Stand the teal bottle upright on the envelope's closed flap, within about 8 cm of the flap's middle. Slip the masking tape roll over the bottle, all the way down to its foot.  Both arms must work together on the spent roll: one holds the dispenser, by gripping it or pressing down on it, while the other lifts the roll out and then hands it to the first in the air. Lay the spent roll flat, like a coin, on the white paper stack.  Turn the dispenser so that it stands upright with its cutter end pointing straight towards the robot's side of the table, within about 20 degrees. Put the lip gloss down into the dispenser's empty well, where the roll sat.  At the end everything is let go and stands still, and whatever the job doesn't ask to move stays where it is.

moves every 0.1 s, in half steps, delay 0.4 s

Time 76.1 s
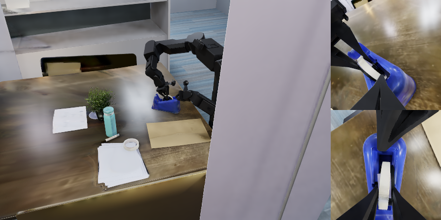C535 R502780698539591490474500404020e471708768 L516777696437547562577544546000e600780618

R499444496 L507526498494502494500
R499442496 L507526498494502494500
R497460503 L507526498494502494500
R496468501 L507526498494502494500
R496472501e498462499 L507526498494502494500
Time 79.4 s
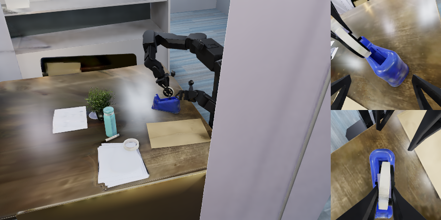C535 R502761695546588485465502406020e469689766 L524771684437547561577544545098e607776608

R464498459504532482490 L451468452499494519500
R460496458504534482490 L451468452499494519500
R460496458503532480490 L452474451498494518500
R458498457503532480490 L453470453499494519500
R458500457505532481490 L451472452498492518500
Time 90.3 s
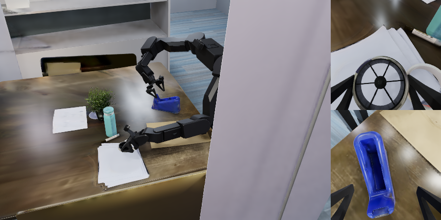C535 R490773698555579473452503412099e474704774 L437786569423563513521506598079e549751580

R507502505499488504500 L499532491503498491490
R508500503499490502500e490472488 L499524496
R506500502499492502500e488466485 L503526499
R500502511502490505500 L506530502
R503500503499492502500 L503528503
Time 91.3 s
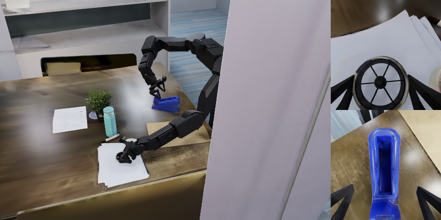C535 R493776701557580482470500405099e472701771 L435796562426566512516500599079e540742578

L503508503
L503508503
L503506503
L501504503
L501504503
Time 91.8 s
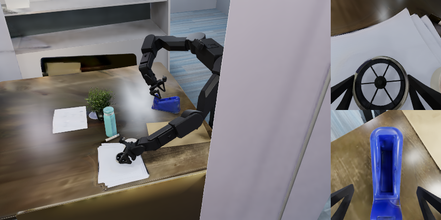C535 R494776702557581484471501404099e471699770 L435797562427567512516500599079e539742578

L502504501
hold
hold
hold
hold
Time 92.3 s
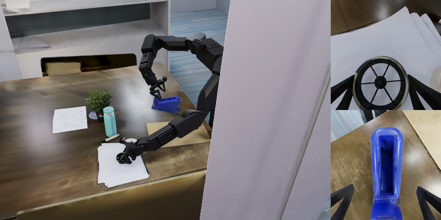C535 R494776702557581484472501404099e471699770 L435798562427567512516500599079e539742578

L503498499500500500521
L503494499500500500521
L511470500500500500519
L520446499
L515436524502504513500
L514438537501506520500
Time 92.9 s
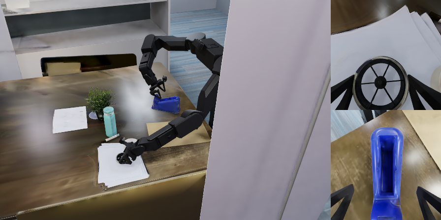C535 R494776702557581484472501404099e471699770 L435798562427568512516500599088e540743578

L506456560503508520500
L498472570506510519500
L495480571506510517500
L493482578506510517500
L495482577506510517500
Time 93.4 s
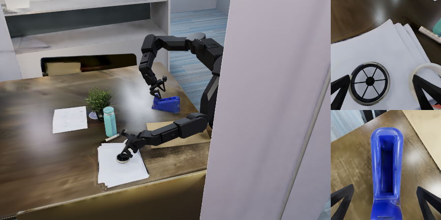C535 R494776702557581484472501404099e471699770 L437788570425565516521500598098e547750580

L497484573507510515500
L497482573507510515500
L496482575507510515500
L498486576507510515500
L500490570506508513500
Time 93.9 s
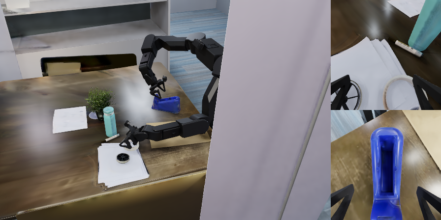C535 R494776702557581484472501404099e471699770 L435782588418552526530500595098e550758586

L501494560505508510500
L501494549503506510500
L503496537502504507500
L504498536502504505500
L506502525501504503500
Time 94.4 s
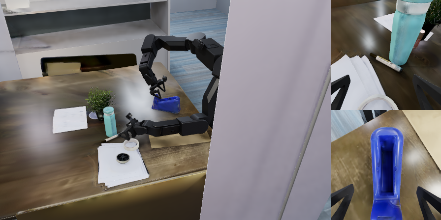C535 R494776702557581484472501404099e471699770 L433778604415539534537499593098e550762592

L505502521501504503500
L505502517501502503500
L504504518501502503500
L504502523503504503500
L504504523
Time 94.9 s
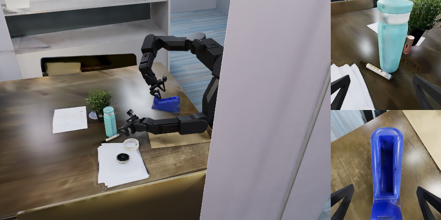C535 R494776702557581484472501404099e471699770 L432776610414535537540499592098e550763595

L506504519501502503500
L507506515
L508508507
L507506505
L508506503
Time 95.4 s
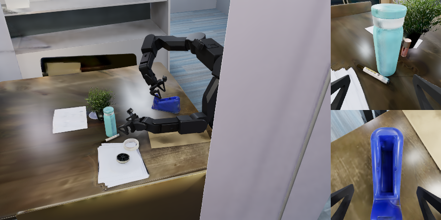C535 R494776702557581484472501404099e471699770 L431775614414532539541500591098e549764596

L507506505
L506506502
hold
hold
hold
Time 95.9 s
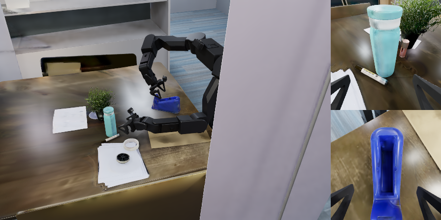C535 R494776702557581484472501404099e471699770 L432775614414532539542500591098e549764596

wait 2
R513518494 L474500514
R525536490499498502500 L447500528
R530530494 L450494531
R536536500502496494500 L444484526
R529538496 L443492517
R536540496e496524482 L441496521
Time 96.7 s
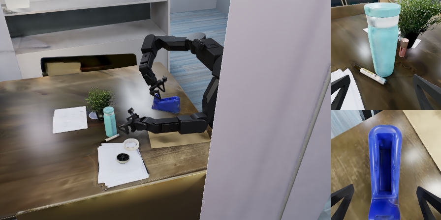C535 R493778700554582483472499404099e471699769 L431776616414532540542500591098e549764597

R530532500e497518486 L453492523
R523524502 L461496513
R520522499 L466498507
R522520499 L470494506
R516518502 L474492507
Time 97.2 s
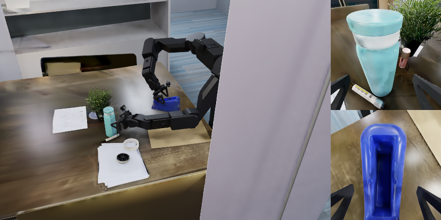C535 R499786699555582484473499404099e470704766 L419775624414531540542500591098e537759601

R515516501 L476492506
R514516503 L477492504
R515516501 L477490504
R513516500 L477490504
R512514502 L480488503
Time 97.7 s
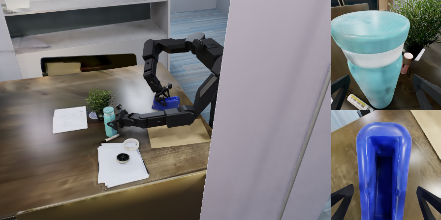C535 R502789698555582484474499404099e470707764 L413776626414531540542499591098e531754603

R509510503 L485488501
R505508504 L490490498
R505508504 L492490497
R505508504 L492488497
R506506502 L492488497
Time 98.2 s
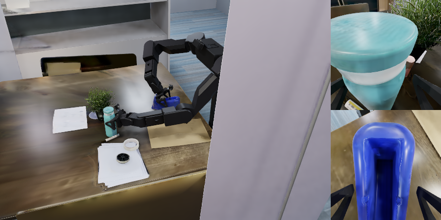C535 R504791698556581484474499403099e470709764 L410776627414531540542499591098e527752604

R504506501 L492490497
R502504501 L494494500
hold
hold
hold
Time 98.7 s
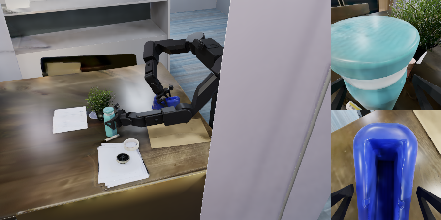C535 R505791698556581484474500403099e470709764 L409776627414531540542500591098e527751604

hold
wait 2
R500500500500500500460 L498500499500500500460
R500500500500500500460 L497500497500500500460
R500502500500500500460 L495502496500500500460
R500502500500500500460 L495502496500500500460
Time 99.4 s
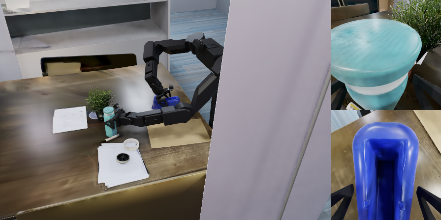C535 R505792698556581485474500403099e470709764 L409775627414531540542500591098e526750604

R500496500501500498460 L497498497500500500460
R500492500500500500460 L500494500500500500460
R496482501500506500490 L504470499
R496470501498512499490 L509448499
R489472500497522501490 L525446494504500506490
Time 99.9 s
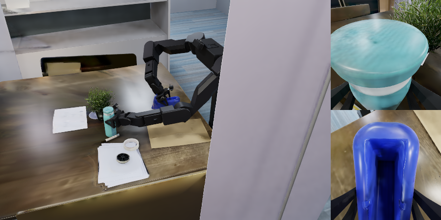C535 R505792698557581485474500403072e470709764 L408775626414531540542500591069e525749603

R486474503496532501490 L542456490504498508490
R485476501496536501490 L557474485502498505490
R487478502496538501490 L564484476502498505490
R488476498494536500490 L562482476502498507490
R488474498494536500490 L561478480502498507490
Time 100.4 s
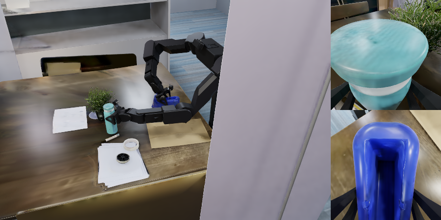C535 R503791699553582478459502409072e472709768 L411769629415534540543500590069e529753604

R484474496493538502490 L561478484502500507490
R484474496492538504490e535498555 L564478481502500507490e562530482
R484474496492538504490e536498554 L565482479500498506490
R483472494491538501490 L566486482498500506490
R485472495493536502490 L566484488
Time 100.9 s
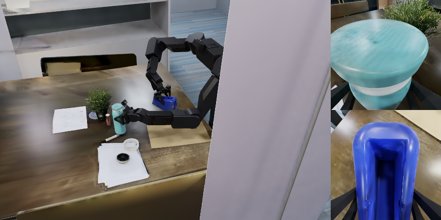C535 R501791700544582464432503426072e477708778 L424769626415535540542499591069e541763603

R479472494492538504490 L566482483
R486470497492536504490 L565480479500496506490
R488470498493536502490 L566480482500494506490
R489470496493536502490 L567478486501496504490
R485470495492536504490 L568478484501496504490
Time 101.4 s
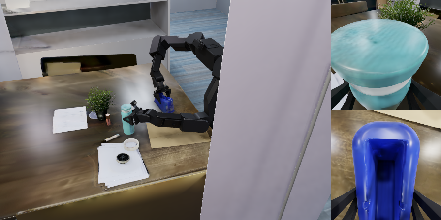C535 R497792702527583451410502455072e484708788 L438768624415534541543498590069e554769602

R485470495492536504490 L566476482500494506490
R487468495493536502490 L568478484501494504490
R488468493493534502490 L569480487
R488468493492534504490e525510520 L569476487498496506490
R485468495492536504490e524514517 L568478482498494506490
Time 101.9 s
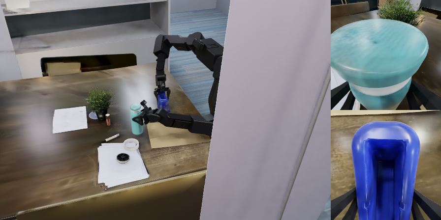C535 R493792703507583445401501490072e490709795 L453767622414534538540499592069e568774602

R484466492492538504490 L569480487499494504490
R484468492494536506490 L569482487
R483468488492534505490 L568478489499496504490
R485468488492534504490 L569486487499494504490
R487468483490534503490 L570490489501494504490
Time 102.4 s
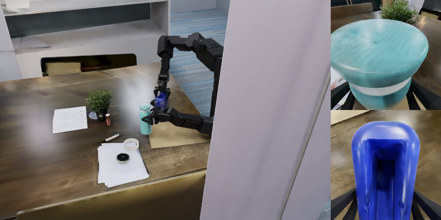C535 R490792706485584447404501529072e494713798 L468765619412533534535499594069e583776603

R483468481490534505490 L570498489499494502490
R478466484491536507490 L568498489499494504490
R479468482489536507490 L567496490499494504490
R482468481490534505490 L570500489497492501490
R479468482490534505490 L568498489497492501490
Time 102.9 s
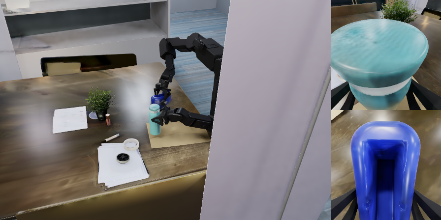C535 R487792709468584456418499557072e496719797 L481764616410533530531498595069e596777605

R478468484490536505490e507552475 L568498489497494501490
R475468487491536507490e508552471 L568498489497494503490
R471468485490536509490 L568500489497492503490
R477472481491526507490 L565502492496494501490
R476476483490516509490 L555500495498496499490
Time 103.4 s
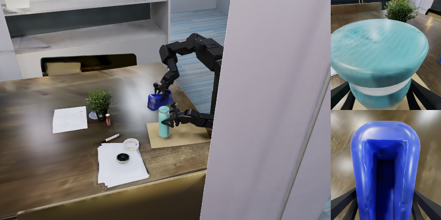C535 R484792710455584471443497582072e495730791 L496767614408532524525497597069e613775610

R474478489492510510490e510518495 L542496496497496501490
R476484491492506510490e518518502 L529502498
R478488490493504508490 L522508499e527486501
R480490491495502507490 L518510498
R481492489495502507490 L518516498
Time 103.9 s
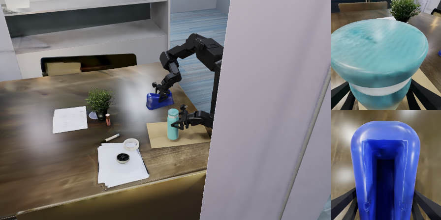C535 R483792710449584482464498593072e496740784 L509769611407532518518497598069e627771614

R481494489496502505490e518516504 L516512497
R481494489496502505490e521518506 L513512498
R500500500500500500490 L500500500500500500490
R500500500 L500500500
L502496501
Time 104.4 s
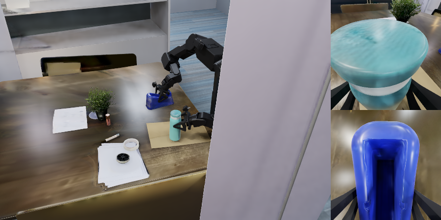C535 R482792710447583482466498594072e499742785 L512772611406531517517498598069e631769616

L503492499
L503492499
R498498499 L502492501
R498498499 L502498501
L502502501
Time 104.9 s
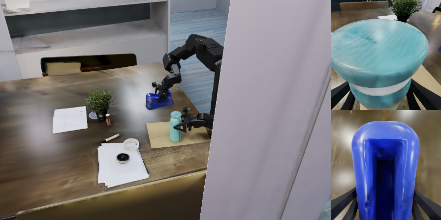C535 R482792710446582482466498594072e501744786 L512773611407532517517498599069e632769616

L502504501
L502504501
hold
hold
hold
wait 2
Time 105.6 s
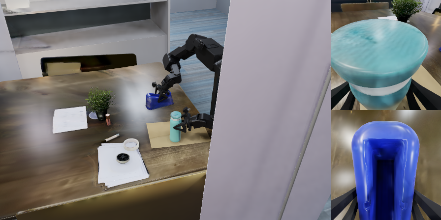C535 R482792710446582482466498594072e501744786 L512773611406531517517498599069e632769616

L502506501
L502510501
L503510499
L503508499
L503506499
L503506499
L503506499
L502506501
L502506501
L502504501
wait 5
R500498500500500500517 L503502499498500499532
R500496500500500500517 L504502499498500499532
R496472499497500508515 L527502495500500500528
R496450499495500513500e501498503 L546498491500500500508
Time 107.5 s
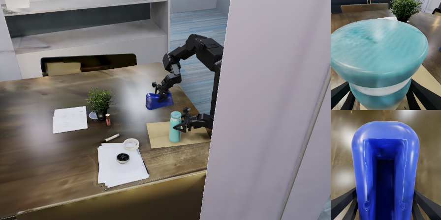C535 R482792710446582482466498594072e501744786 L512774611406530517517499599069e632769616

R489436483494494511500e496494501 L557502478498502499500
R478438479493494508500 L553492472495506502500
R466440481493496512500 L541494470496504501500
R454436475493494512500 L517498464494510500500
R452444470495492509500e486488497 L497496454490518503500
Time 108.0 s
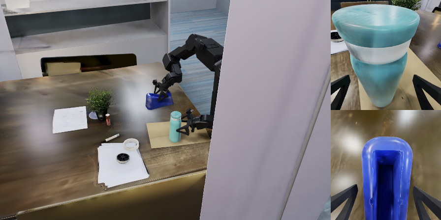C535 R482785709442579480464498593087e500743785 L520776610407531518518498598099e638765616

R441442468495492509500e486488497 L488498434487518502500
R439444469495496509500 L477494428488518504500
R440446467497494508500 L475494434487520506500
R437442462495492509500 L475496429488518504500
R436456460495498509500 L468498431489516502500
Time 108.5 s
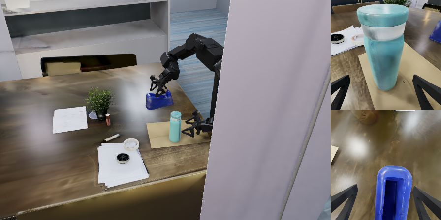C535 R473772702439574472456498590087e496740784 L525775603409531528531504595099e643756604

R431468456494506511500 L461502431489516502500
R443480458495506509500e480516456 L463500444491512501500
R444498460497514509500e485530448 L449506458498500499500
R440514461494522511500 L434510476503494499500
R447530453495522507500 L427508484507494498500
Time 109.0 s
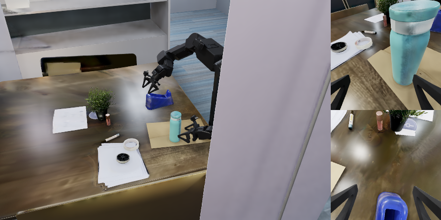C535 R460763693436569467452497588087e491738780 L520774589415531542548514587099e634752587

R443526458497524509500 L423506489511492500500
R444528454497522508500 L420512492511488500500
R445528452497522509500 L417510495513488500500
R463518472500514506500 L445500499508492501500
R463516472501512504500 L444500497508492503500
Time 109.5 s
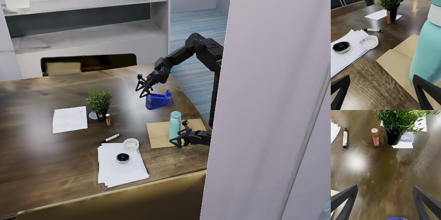C535 R449765685427563474464497593087e488744767 L509777583416535541547513587099e622753579

R449510464498514510500e508528443 L433506497508490501500
R441516451497518509500e511534423 L413508500511490500500
R464516470495514502500 L442498500508494503500
R465524479499510502500 L446506502
R448518473497510508500 L436516506502498501500
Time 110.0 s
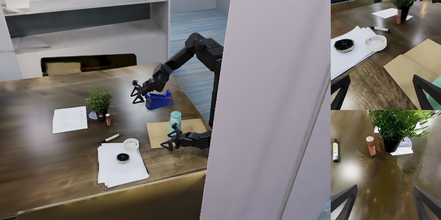C535 R439771676420557483477497597087e487751753 L495782582413535535539506592099e610760581

R442522455497512503500 L416518514506498500500
R467512467498508499500 L444502507
R463508478499508502500 L454508504
R453498478497508508500 L452514508
R454504475497510503500 L445510512
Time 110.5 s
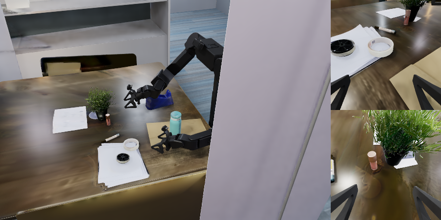C535 R428774666414549488485498599087e488756740 L480786584412534533536501593099e597764583

R466502471497506503500 L450502514
R469500480497506501500 L460502505
R477500492498506499500 L469498504
R480494491497506501500 L473496505
R481494489 L473496503499502502500
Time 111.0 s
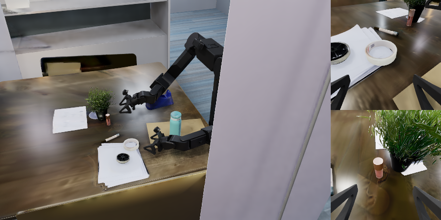C535 R421777659412546491489498599087e489757729 L470790586412534533535500593099e587766585

R481494487496504501500 L471494502
R479492488 L471492502
R481494489 L473492505
R481492489497504501500 L472496507
R486490493 L478492503
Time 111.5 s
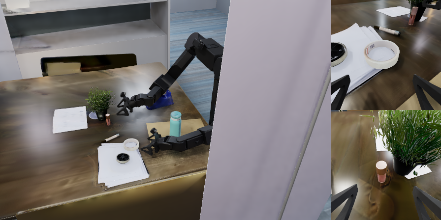C535 R417779656411544493492498600087e490757724 L466793587412535533535500594099e582767585

R491494495 L483488500
R492492497 L485486499
R492490497 L485486499
R492490497 L485486499
R493490495 L485486499
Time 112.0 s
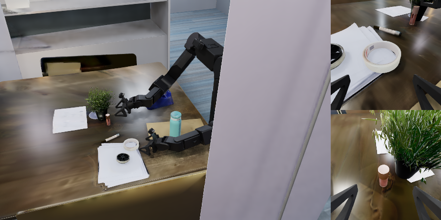C535 R415779654410543494493498600087e490757720 L463794588412535534536500593099e579766585

R494490498 L489488502
R499494497 L495496502
hold
hold
hold
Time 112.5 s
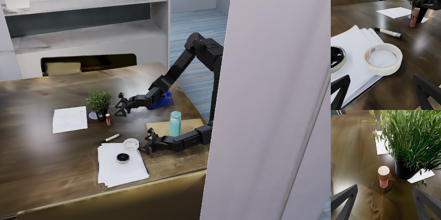C535 R414778654410543494493499600087e490756720 L462793588412534534536500593099e578766585

R478514496500500500465 L473510509
R460526492500500500465 L453520519
R455534501503504499479 L444518526
R473526505 L469514516
R478524507 L479516505
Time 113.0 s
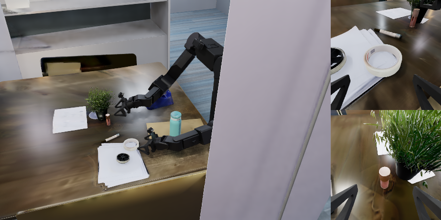C535 R413778653410543493493500600080e489756719 L461793588412534533536501593099e577766585

R478518503 L480518503
R475514504 L475512510
R480512503 L479508511
R483512505 L485510505
R489512502 L486510503
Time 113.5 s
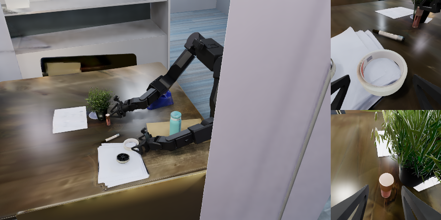C535 R406783652410543494493500600051e489754715 L451797592412534534536501593099e567765587

R489508502 L486508503
R487508502 L487506506
R487508502 L488506504
R490506503 L492506504
R497504503 L496502501
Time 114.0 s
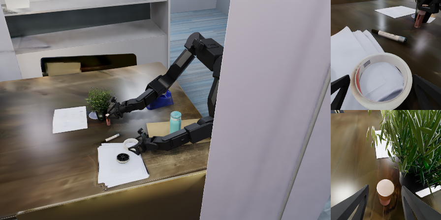C535 R401786652410543495494499600051e487752712 L446799594412533534536501593099e562764588

hold
hold
hold
R500500500500500500460 L498500499500500500460
R500500500500500500460 L498500499500500500460
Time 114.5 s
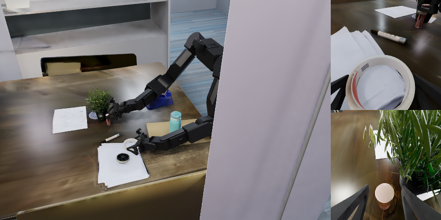C535 R399787652410543495494499600051e487751711 L445800595412534534536500593099e560764589

R500500500500500500464 L500492500500500500460
R501498498500500500476 L500482500500500500460
R507492498500500500476 L506458502500500500460
R515484499500500500476 L513438505
R536460507506494502490 L526424505502500507490
R554440515512488507490 L538434507
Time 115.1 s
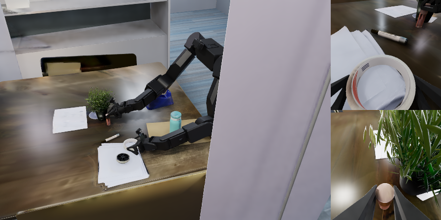C535 R399787652410543495494499600025e487751712 L444800595413535534536501593094e560764589

R562430535522480510490 L543440509
R563424542531474509490 L544436503
R562412540532470512490 L540430500
R561406537532470512490 L542432501
R560400535530470511490 L542434501
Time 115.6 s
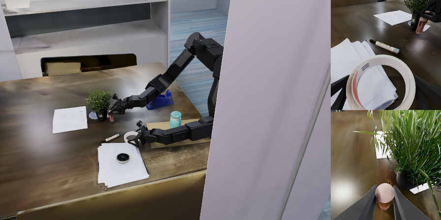C535 R407778654411546495491494599025e485751718 L447786598413536534536499593094e564767590

R563406538530470511490 L544436501499498502490
R563428538521468508490 L544438501
R561446537511464504490 L545436506
R558468540501462498490 L549442505
R554476539492460497490 L552444504498500499490
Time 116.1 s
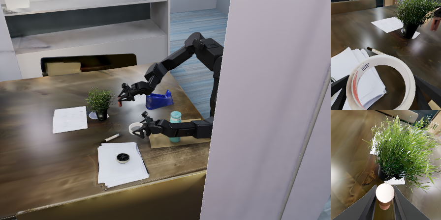C535 R421760666411545491473465590025e477740742 L455771600413535535537498593094e571769591

R552480544491462497490 L557450506497500497490
R553484547489462494490 L561450507494500498490
R552484551491464497490 L564452511495502496490
R547480551491466497490 L564454511495502496490
R549488548491464495490 L563452508494500498490
